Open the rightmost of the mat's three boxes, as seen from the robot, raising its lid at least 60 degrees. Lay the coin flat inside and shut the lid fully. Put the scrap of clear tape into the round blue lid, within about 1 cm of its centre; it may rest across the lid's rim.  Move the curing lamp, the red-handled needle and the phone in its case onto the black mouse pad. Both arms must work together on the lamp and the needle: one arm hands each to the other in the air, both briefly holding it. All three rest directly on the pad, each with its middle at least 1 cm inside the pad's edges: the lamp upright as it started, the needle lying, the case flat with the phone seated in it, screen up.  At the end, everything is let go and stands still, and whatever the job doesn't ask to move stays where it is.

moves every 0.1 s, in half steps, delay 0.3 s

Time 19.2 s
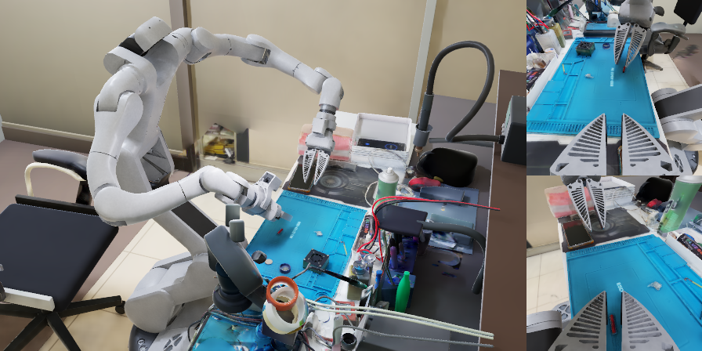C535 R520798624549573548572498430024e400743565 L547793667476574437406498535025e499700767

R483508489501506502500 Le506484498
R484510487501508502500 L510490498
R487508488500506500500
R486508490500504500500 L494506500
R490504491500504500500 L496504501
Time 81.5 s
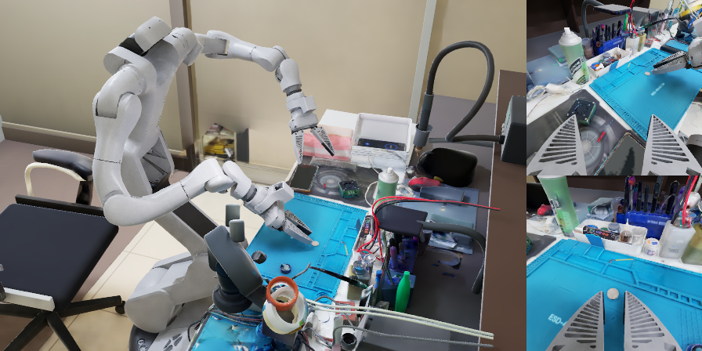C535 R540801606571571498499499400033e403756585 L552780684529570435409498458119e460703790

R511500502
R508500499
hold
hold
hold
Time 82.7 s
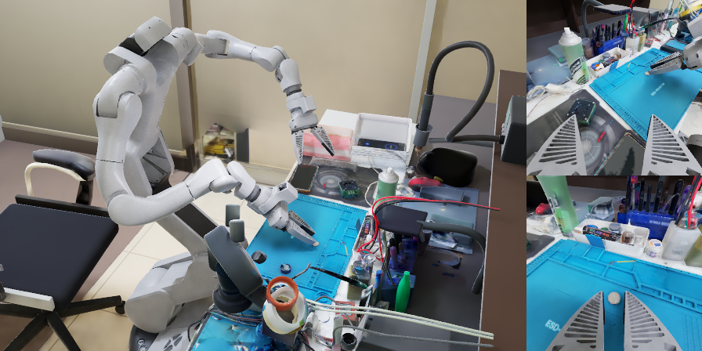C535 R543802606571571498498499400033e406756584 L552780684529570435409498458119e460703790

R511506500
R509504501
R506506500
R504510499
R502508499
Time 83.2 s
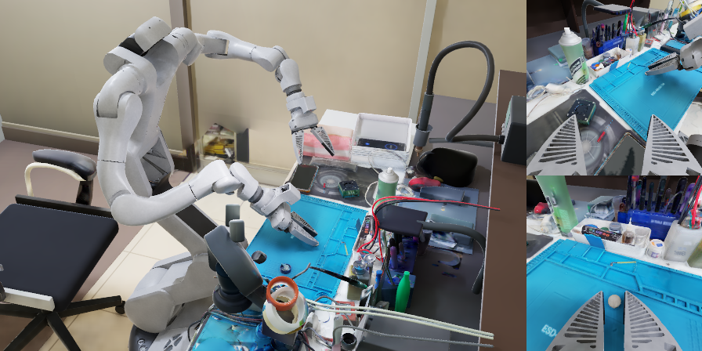C535 R545803606571571498498499400033e407756585 L552780684529570435409498458119e460703790

R502506499
R500504500
R499504498
R499504498
R497506499
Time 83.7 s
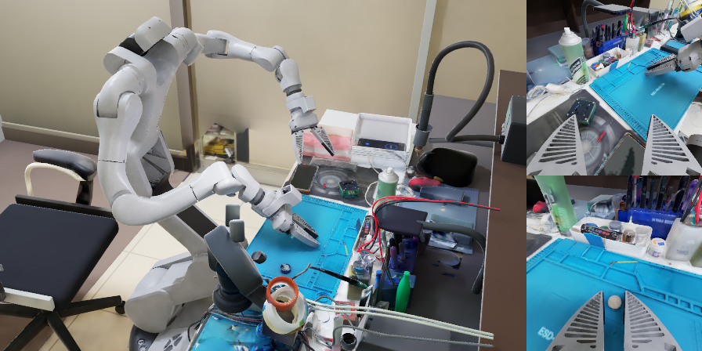C535 R545805606571570498498499400033e407756585 L552780684529570435409498458119e460703790

R497506499
R497506499
R497508499
R498508501
R497508499
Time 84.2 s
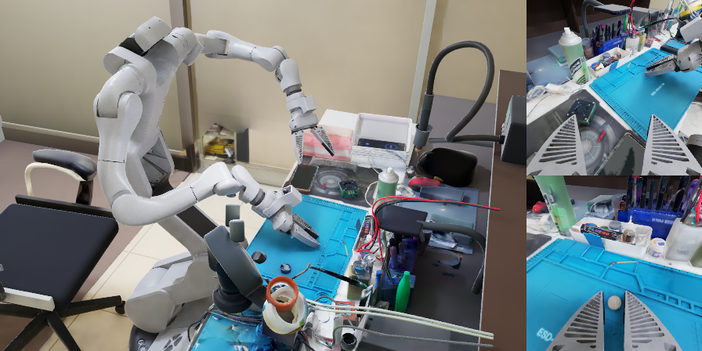C535 R546805606571570498498499400033e407756585 L552780684529570435409498458119e460703790

R496508499
R500500500
hold
hold
R497504499
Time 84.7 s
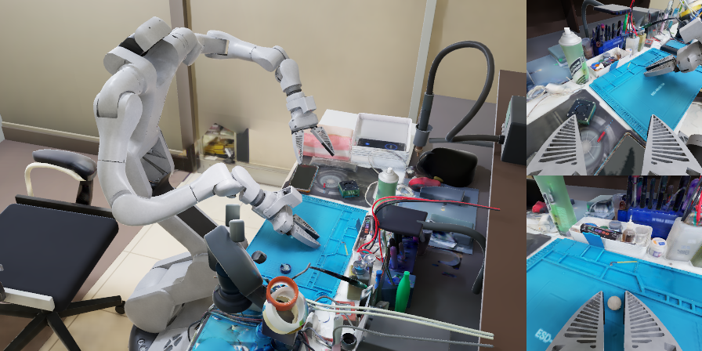C535 R546806606571570498498499400033e407756585 L552780684529570435409498458119e460703790

R496504499
hold
hold
R493502498
R489502498499498503500
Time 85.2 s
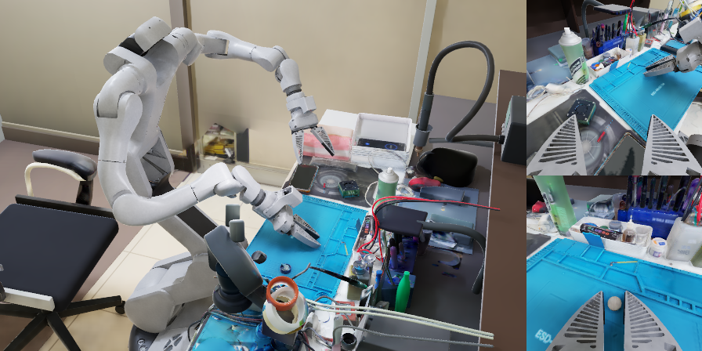C535 R546806606571570498498499400034e407756585 L552780684529570435409498458119e460703790

R492502496
R496504495
R499504496
R499506496
R499506496
R499506496
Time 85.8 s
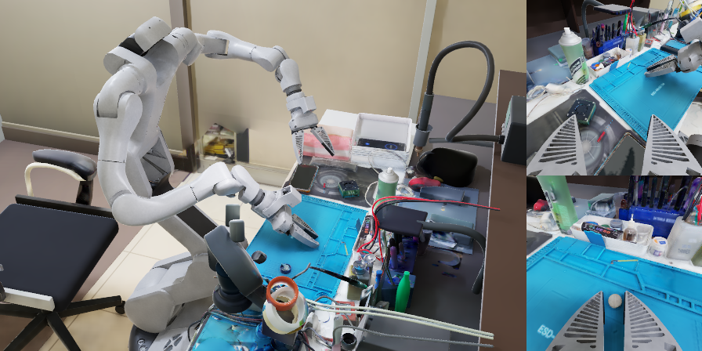C535 R545806606571571499500499400034e407756584 L552780684529570435409498458119e460703790

R499506496
R499506496
R499506496
R499506496
R499506496
R499506496
R499506496
R499506496
R499506496
R499506496
R499506496
R499506496
R499504496
R499504496
R499504496
R499504496
R499504496500500500485
R499504496500500500485
R500504494500502500493
R500502494
R500502494
R500504494
R498504494
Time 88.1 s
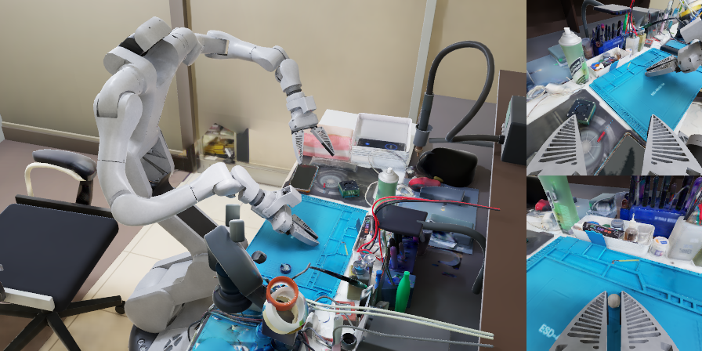C535 R545806606571571499500499400021e407756584 L552780684529570435409498458119e460703790

R498502494
R500502494
R500502494
R498502494
R498502494
R500502494
R500502494
R498500494
R498498494
R499496496
R500494500
R500494500
R501494502
R503494501
R503496503
R503496503
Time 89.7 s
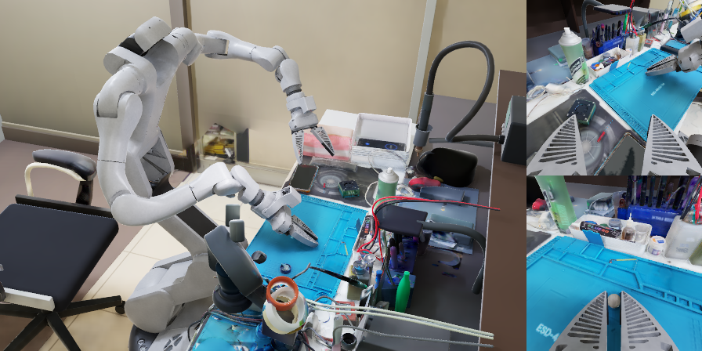C535 R545806605570571498499499400021e407756584 L552780684529570435409498458119e460703790

R501496504
R501496502
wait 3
R511494507
R522490513
R536490523
R541492532
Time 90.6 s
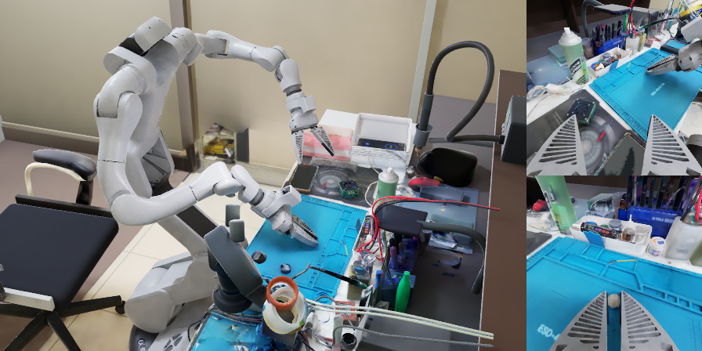C535 R545805606571571499499499400021e409756585 L552780684529570435409498458119e460703790

R551492535500502500500
R555496535498506501500
R558496536
R559496534499502498500
R559496523
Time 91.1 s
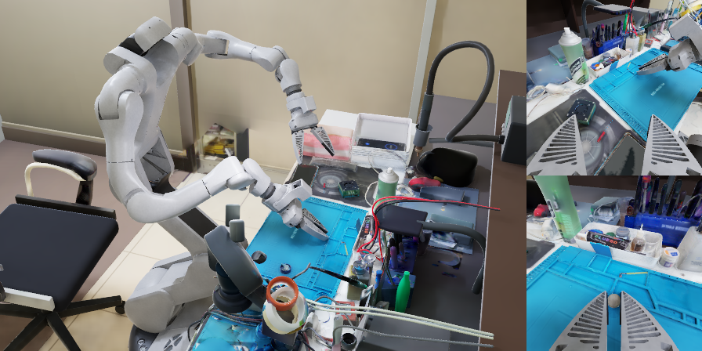C535 R556804613570571497497499400021e419756591 L552780684529570435409498458119e460703790

R556494518501502497500
R540492511e533494526
R533494509e528494524
R529500509
R527498503
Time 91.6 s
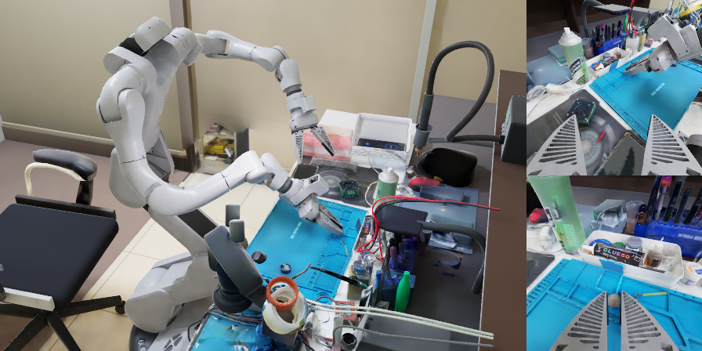C535 R568803618570571496495499400021e430755598 L552780684529570435409498458119e460703790

R525496504
R520496503
R518498504
R516500503
R516500503
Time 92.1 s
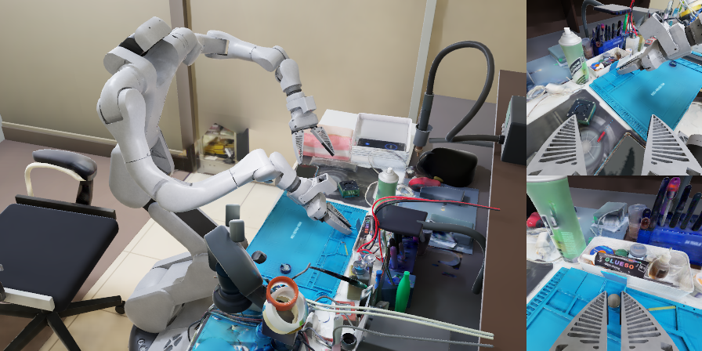C535 R573804619570571496495499400021e435753601 L552780684529570435409498458119e460703790

R516502503
R514500503
R510498503
R505498502
R503498501500500500512
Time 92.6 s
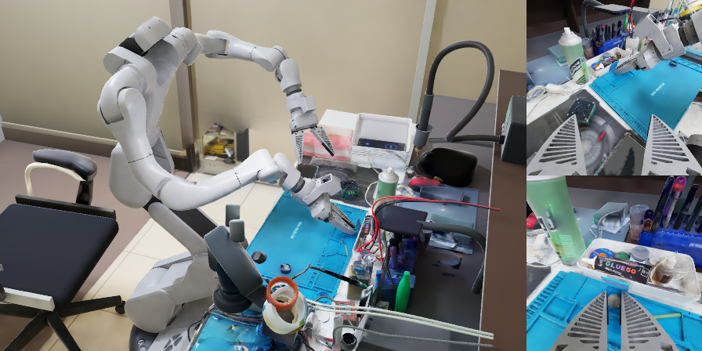C535 R576805619570571496495499400021e437752602 L552780684529570435409498458119e460703790

R503498501500500500512
R503500501497500499508
hold
hold
hold
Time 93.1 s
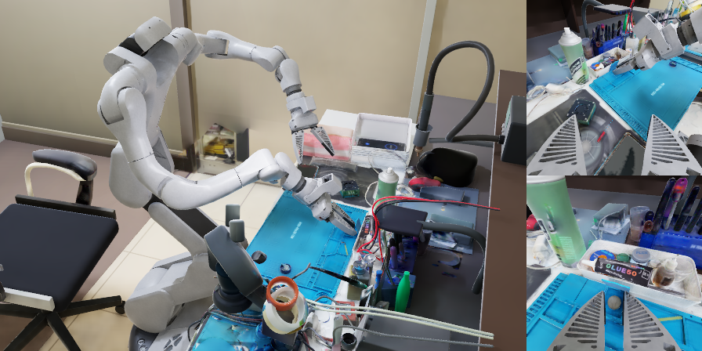C535 R577804619570571496495499400031e438752602 L552780684529570435409498458119e460703790

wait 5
R491480505
R480460509
R479440512
R482432509
R496438506
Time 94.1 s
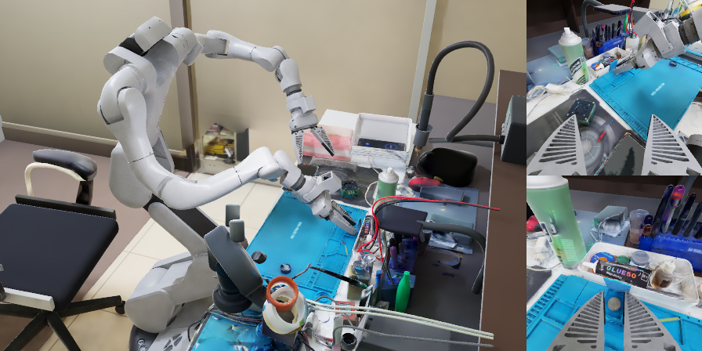C535 R576800620571570494494498400032e439752603 L552780684529570435409498458119e460703790

R507448502
R524464491
R538480486
R544496482
R548502480
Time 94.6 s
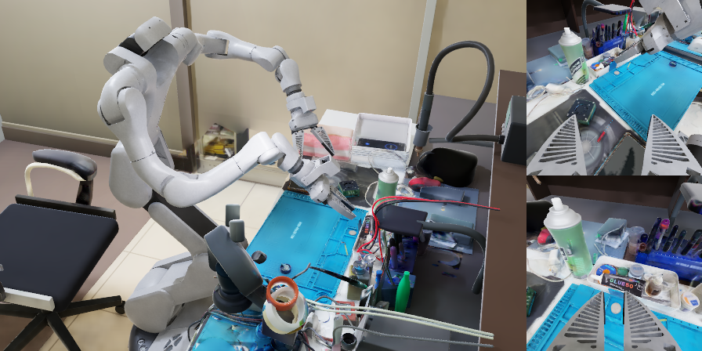C535 R576787620571571495495498400032e443750604 L552780684529570435409498458119e460703790

R537514484
R525526487
R512532493
R504530494
R492520501
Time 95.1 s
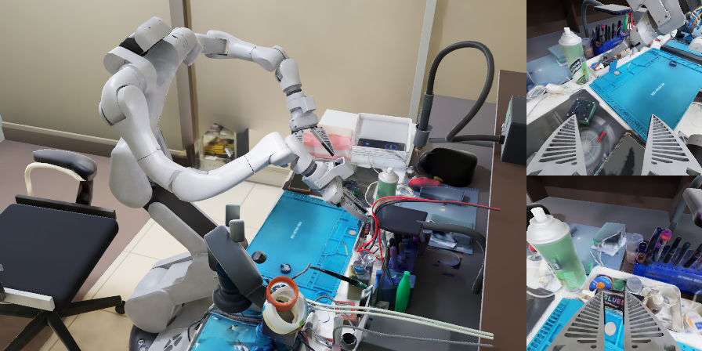C535 R585790617570571495495498400032e448746602 L552780684529570435409498458119e460703790

R482514504
R470510511
R462508514
R464512513
R471516508
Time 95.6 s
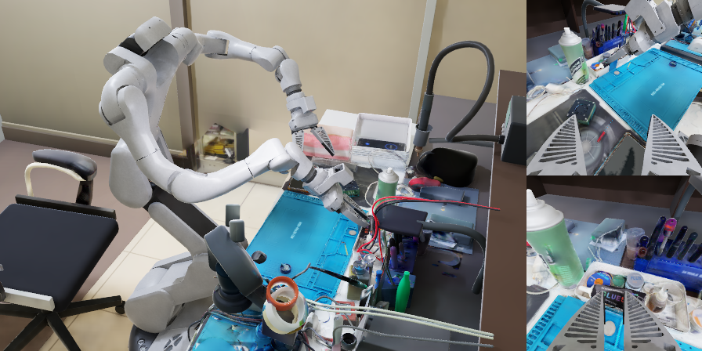C535 R584793617571570495495498400032e446747602 L552780684529570435409498458119e460703790

R471522508
R469528507
R480522503
R486522503
R487522505
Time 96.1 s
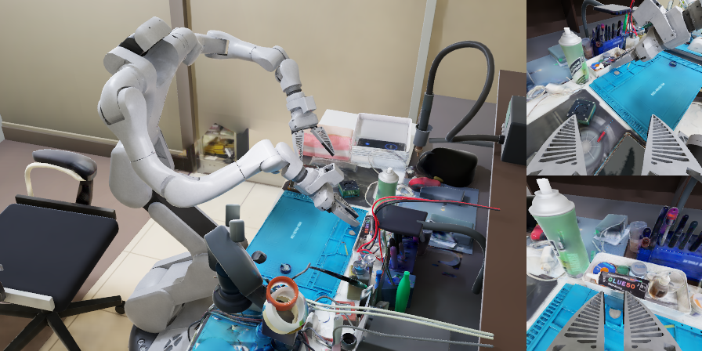C535 R577797620571571495495498400032e440751603 L552780684529570435409498458119e460703790

R486524507
R491516503
R496514501
R499514503
R498516501
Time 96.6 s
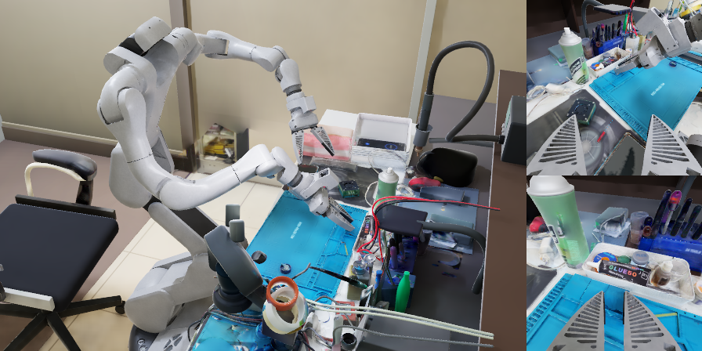C535 R574801620570571495495498400032e437753603 L552780684529570435409498458119e460703790

R498514501
R498510501
R496506501
R494506502
R491510503
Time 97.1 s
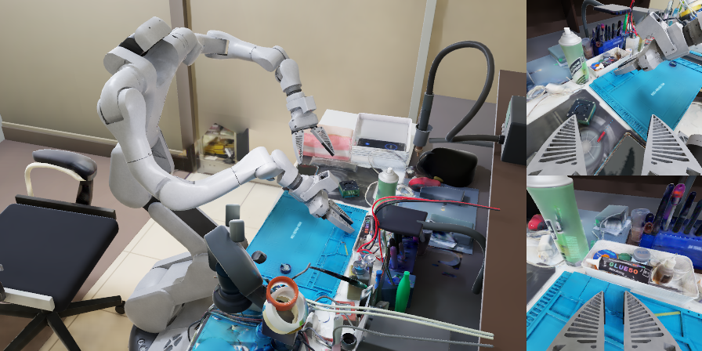C535 R575803620571571495495498400032e436753602 L552780684529570435409498458119e460703790

R491512503
R492508503
R495504504
R497504503
R497504503
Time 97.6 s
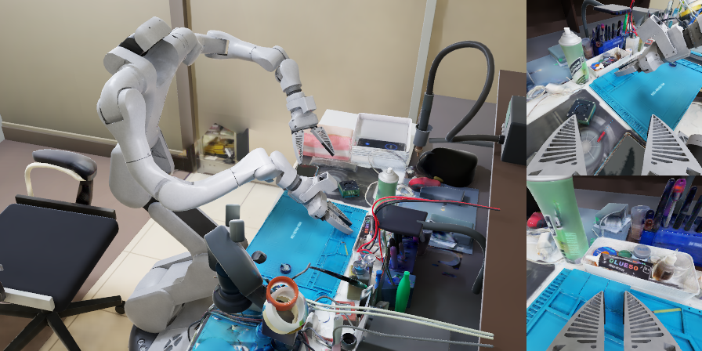C535 R574804620571571495495498400032e434754602 L552780684529570435409498458119e460703790

R497504503
R497504503
R496504501
R496504501
R496504501
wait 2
R481480501
R465458498
R452456479501502497540
R442470468501502497540
R440480464499502498540
R439482462497502499540
R437482461499502498540
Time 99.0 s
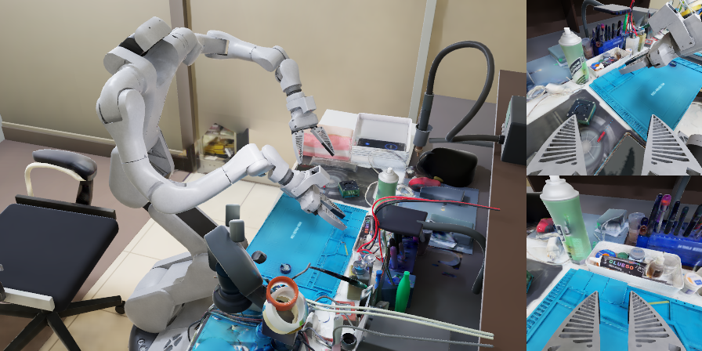C535 R565796619572570496494499400067e428756600 L552780684529570435409498458119e460703790

R437484461499500496524
R436484459499500496509
R436484459
R437484461499502498500
R436484464497502497500
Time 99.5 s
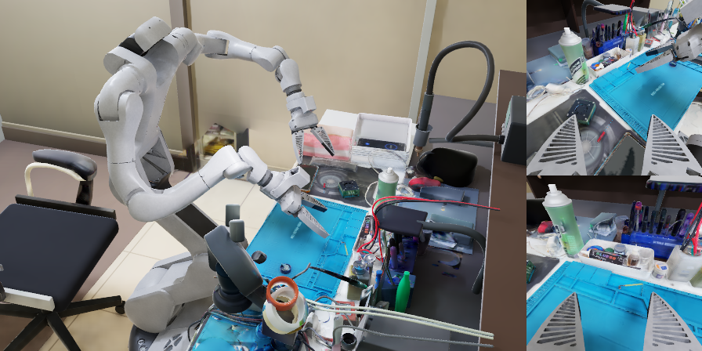C535 R550791610574567495494499400118e414759595 L552780684529570435409498458119e460703790

R436484464
R438482465501502496500
R438482465
R436484464499502498500
R438482465499502496500
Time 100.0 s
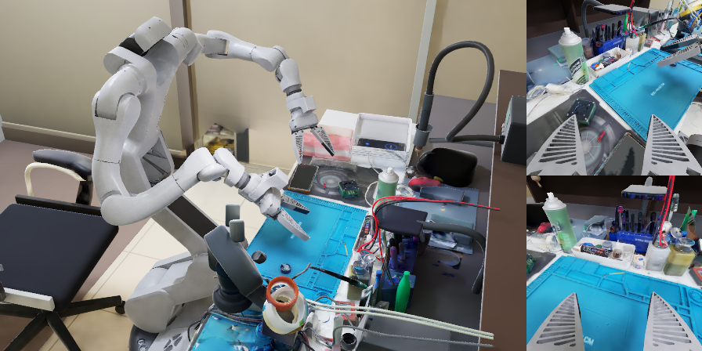C535 R535785600576565493492499400118e397757588 L552780684529570435409498458119e460703790

R440482469e414466469
R442486470499500498500e421464476
R452488475
R459492481499502498500
R476494487
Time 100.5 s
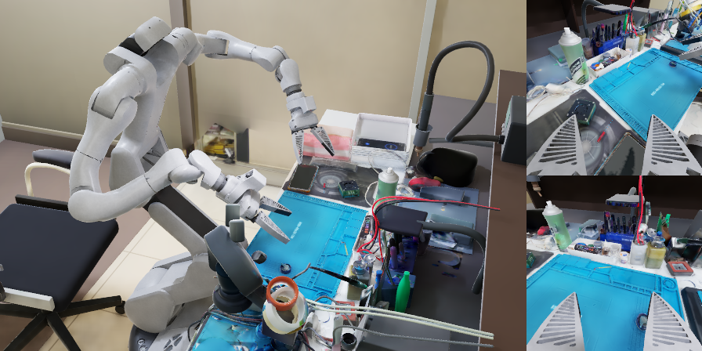C535 R520780591578562492491499400118e380752583 L552780684529570435409498458119e460703790

R481496490
R484490485
R484488485
R487490488
R490492491501500497500
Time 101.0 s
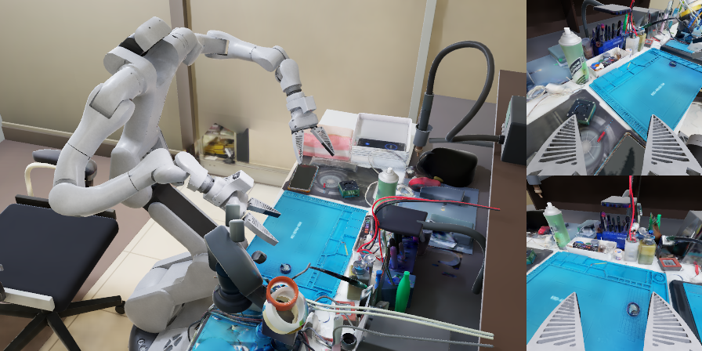C535 R513779588578562492491499400118e369748582 L552780684529570435409498458119e460703790

R491492493
R490494491
R492492490
R494490489
R499492492
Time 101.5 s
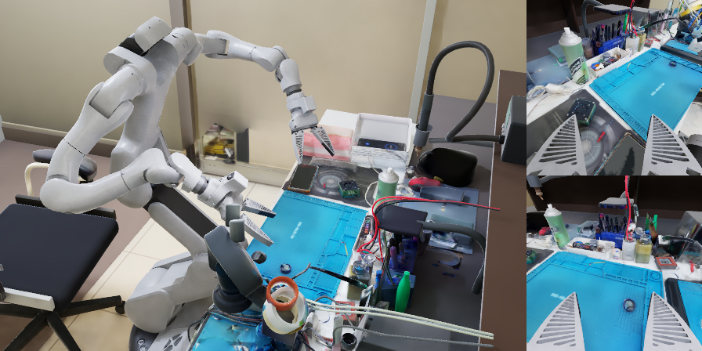C535 R510778587578562493491499400118e365745582 L552780684529570435409498458119e460703790

R502494495
R502492495
R502492495
R504492494
R502496495
R503496497
